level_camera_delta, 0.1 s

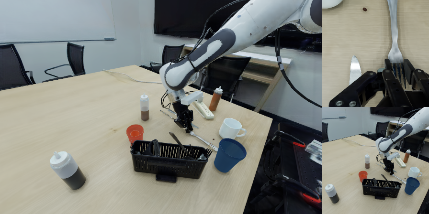R 169 443 442, 41 81 -41, -70 -1 -71, 24. Camera 465, 2 57 82, 100 -4 0

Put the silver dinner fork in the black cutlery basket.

R500491499500500500476
